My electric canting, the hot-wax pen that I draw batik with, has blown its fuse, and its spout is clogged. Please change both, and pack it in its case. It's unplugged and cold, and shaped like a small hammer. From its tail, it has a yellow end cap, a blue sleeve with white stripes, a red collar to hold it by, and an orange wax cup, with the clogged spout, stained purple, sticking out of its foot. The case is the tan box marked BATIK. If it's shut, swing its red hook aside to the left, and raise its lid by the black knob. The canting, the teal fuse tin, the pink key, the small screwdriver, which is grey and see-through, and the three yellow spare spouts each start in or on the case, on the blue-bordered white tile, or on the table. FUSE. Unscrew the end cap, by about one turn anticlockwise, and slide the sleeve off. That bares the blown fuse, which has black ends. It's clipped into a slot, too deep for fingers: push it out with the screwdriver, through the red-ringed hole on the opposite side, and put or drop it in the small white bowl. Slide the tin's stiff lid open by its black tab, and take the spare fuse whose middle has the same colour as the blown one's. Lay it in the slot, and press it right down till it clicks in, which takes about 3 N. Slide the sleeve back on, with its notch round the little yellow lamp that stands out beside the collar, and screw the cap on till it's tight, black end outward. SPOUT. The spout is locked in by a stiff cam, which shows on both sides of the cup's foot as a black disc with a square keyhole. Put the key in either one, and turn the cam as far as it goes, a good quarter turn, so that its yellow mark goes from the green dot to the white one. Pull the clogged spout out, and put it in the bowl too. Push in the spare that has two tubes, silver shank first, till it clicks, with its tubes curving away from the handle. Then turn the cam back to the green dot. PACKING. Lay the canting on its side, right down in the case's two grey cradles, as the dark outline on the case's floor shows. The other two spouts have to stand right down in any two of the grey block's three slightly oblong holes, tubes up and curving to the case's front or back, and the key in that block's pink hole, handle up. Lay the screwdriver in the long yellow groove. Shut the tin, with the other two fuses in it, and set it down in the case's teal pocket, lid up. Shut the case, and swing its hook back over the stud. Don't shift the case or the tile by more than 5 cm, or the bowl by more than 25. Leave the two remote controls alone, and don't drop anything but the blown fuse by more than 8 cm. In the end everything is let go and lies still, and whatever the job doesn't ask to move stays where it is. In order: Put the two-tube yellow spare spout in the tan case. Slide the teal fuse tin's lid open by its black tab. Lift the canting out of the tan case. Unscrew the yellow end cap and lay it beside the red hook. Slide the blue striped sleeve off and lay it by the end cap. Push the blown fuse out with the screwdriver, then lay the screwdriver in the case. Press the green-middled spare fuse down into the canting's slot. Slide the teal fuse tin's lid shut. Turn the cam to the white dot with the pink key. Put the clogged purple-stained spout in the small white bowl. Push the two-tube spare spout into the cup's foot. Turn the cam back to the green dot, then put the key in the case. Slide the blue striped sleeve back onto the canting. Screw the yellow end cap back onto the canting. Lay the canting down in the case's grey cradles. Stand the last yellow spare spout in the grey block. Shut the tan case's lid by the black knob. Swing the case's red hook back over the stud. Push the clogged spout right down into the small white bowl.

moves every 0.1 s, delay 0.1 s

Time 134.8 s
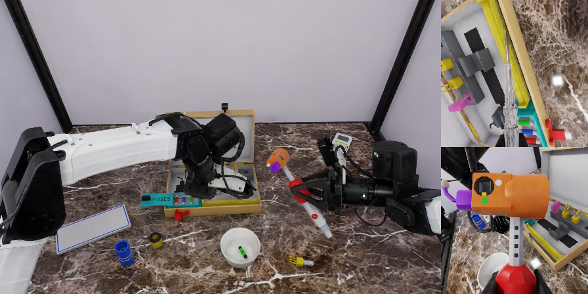C541 R541624358407524529535529589030 L493643377510594532479534408013

R520510465519477492490 L523512508477487479490
R513509471512482495490 L518506504482491483490
R506505478506486498490 L518506503482491484490
R500501485502490500490 L518505501483492484490
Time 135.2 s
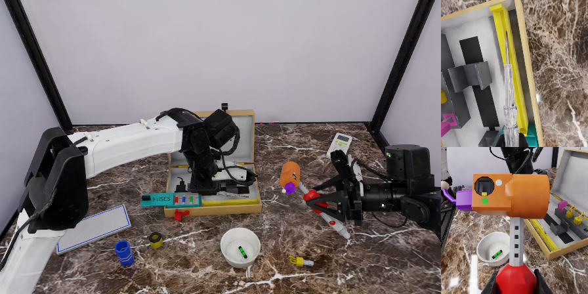C541 R547626352406527520523510597030 L496649380518597517492519402013

R499500490499493501490 L518503502485492484490
R499499493498495502490 L514504501488493487490
R499498495497495502490 L513502501491495489490
R499498496497496502490 L513500502493496489490
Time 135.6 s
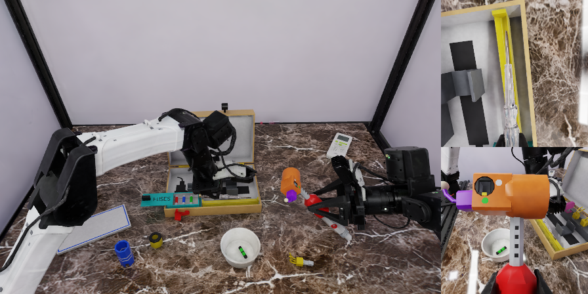C541 R547626350405527516519509598030 L497653380524597507499508400013

R499500498497497501490 L513501502495497490490
R499503498497499500490 L512502504496496490490
R500505499 L511504505496496491490
R500503500 L510506503495497492490
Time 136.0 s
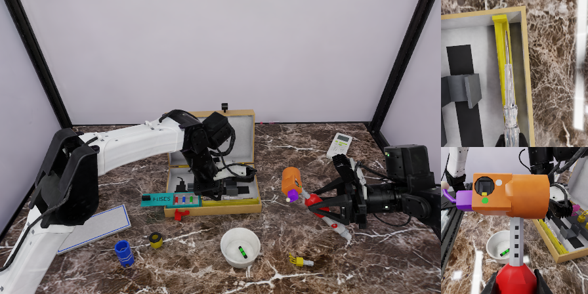C541 R547625349404526514517511598030 L498655380527596505501505400013

R500502500 L509503503496497492490
L509501503497498493490
L508498503497498493490
L508496503498498493490
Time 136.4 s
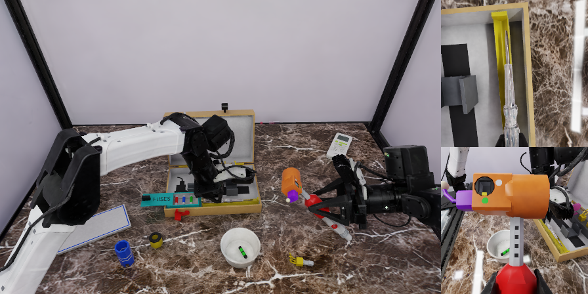C541 R547625349404526513517511598030 L498657380528596504502503400013

L508496503498498493490
L508496503498498494490
L507496503498499495490
L505497502499499496490
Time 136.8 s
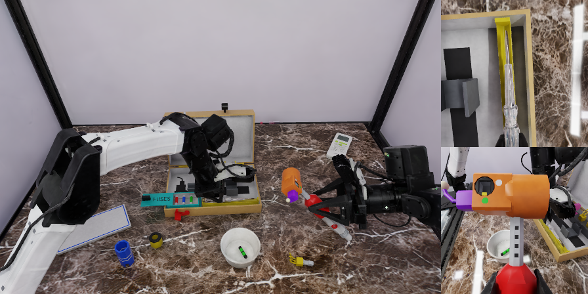C541 R547625349404526513517511598030 L499656381531595503503502400013

L505497502
L504497502
L502498501
L501498501
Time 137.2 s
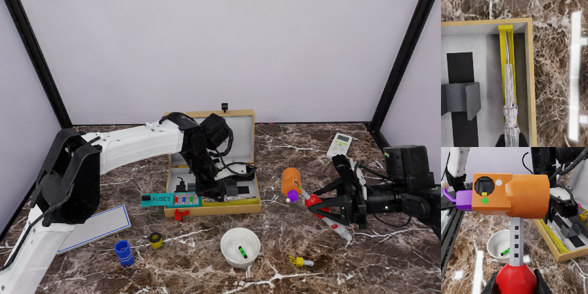C541 R547625349404526513517511598030 L500656381533594502504501400013

hold
hold
hold
hold
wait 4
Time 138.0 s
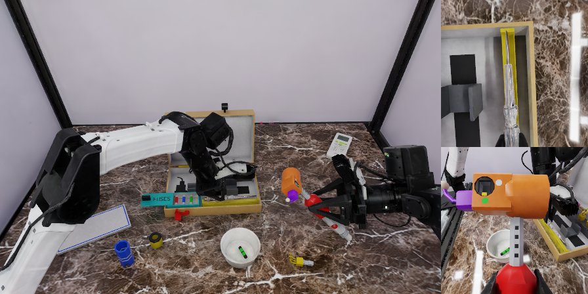C541 R547626349405527514517511598030 L501656381534594503504501400013

hold
L498501499
L497501499
L497502499
L497503499
L497506499
L497509499
L497510499
L497509499
L497507499
L497507499
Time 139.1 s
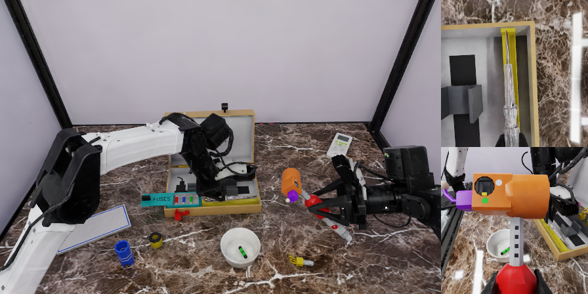C541 R547626349405527514517511598030 L501656381534594503504502400013

L496507498
L496507498
L496506498
L498502500
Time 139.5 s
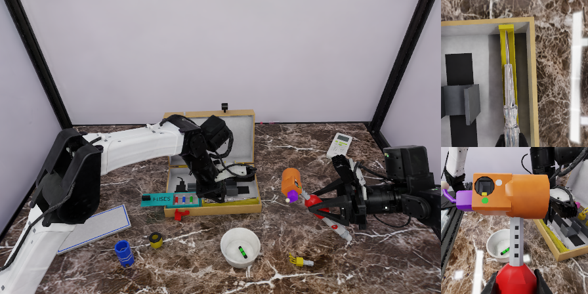C541 R547626349405527514517511598030 L500658381534594502504501400013

hold
hold
L499499500500500501514
L499499500500500501511
L499499500500500501509
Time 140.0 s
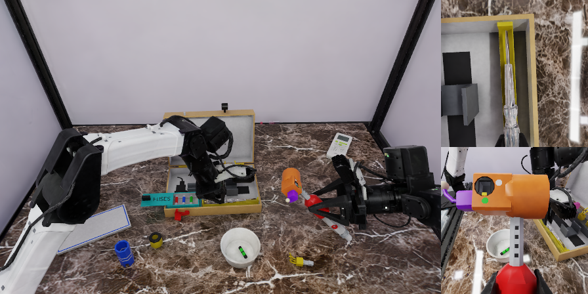C541 R547626349405527514517511598030 L500658381533594502504501400024

hold
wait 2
R493502497506497501490 L497487499
R487504494511494502490 L495475499
R482505493516492503490 L495472499499494500500
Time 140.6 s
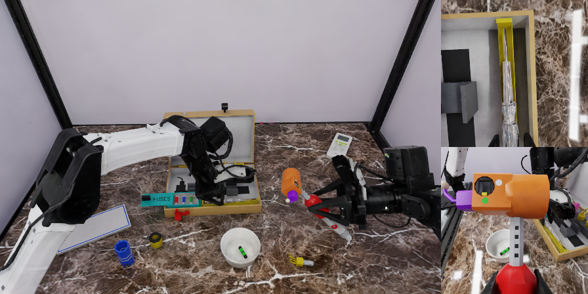C541 R546626349404526514516508598030 L499657381532595502504500400023

R479504493518490503490 L495472499499488500500
R479502496521490504490 L492477498498481501500
R479501496523491504490 L491476499498476501500
R479501496524491504490 L490474500498473501500
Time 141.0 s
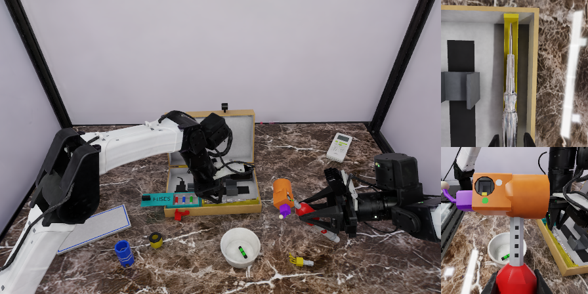C541 R540629346403522508507495600030 L498655381529596503516498401023

R479500495524491504490 L489476499498471501500
R479499497525491504490 L488480498498470501500
R480500497525492504490 L486484497497470501500
R479502496525492504490 L487485496497470501500
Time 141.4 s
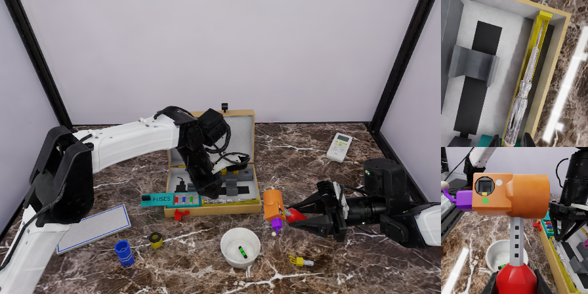C541 R534631344402517501497477597030 L494653381525597507541496409023

R480503495524492504490 L488485497498471501500
R479503496524492504490 L487485498498470501500
R480502496524492504490 L487486498498470502500
R479501496525492505490 L485486498498470502495
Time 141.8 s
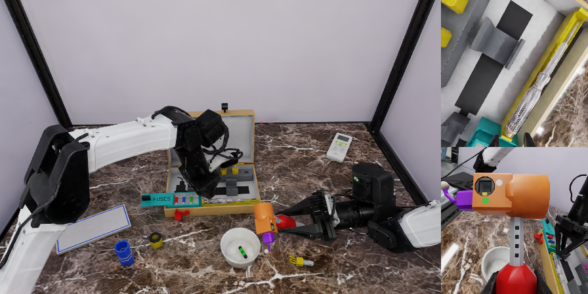C541 R529633341401515495489459591030 L491653382520598510563495422023

R479501496525492505490 L484487499498470502495
R478499498525492505490 L484487499498470501500
R478498499526492505490 L484487499498469501500
R477496500526492506490 L483487499498469502500
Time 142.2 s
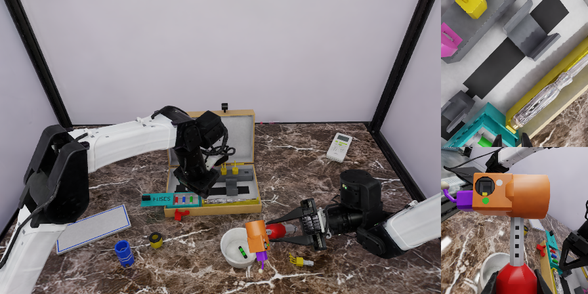C541 R524636338402514488482444581030 L488653382514598510581495441018

R476497499526492506490 L482488500498469502500
R476499498525492506490 L483488500499469502500
R476500498525492506490 L484489502499469502500
R478499499524493505490 L485490502499471502500
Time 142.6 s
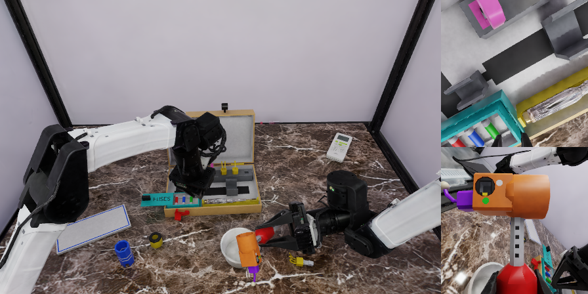C541 R518637336403513481478428566030 L483654381508599510593496465018

R480499500521494505490 L487491502500473502500
R482499500519495504490 L490492503500477501500
R486500502513497503490 L492493503501483501500
R487501502511497502490 L494494503500485501500
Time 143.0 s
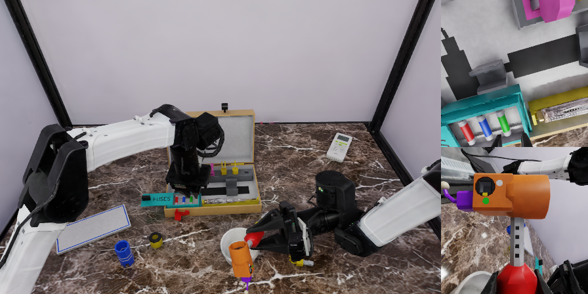C541 R514637335403512477477417551030 L481653381504600509599497485018

R488501502511497502490 L495496503500486501500
R486501501511496502490 L495498503500485502500
R486503499511496501490 L494503502499485503500
R488504499508497501490 L493505501499487503500
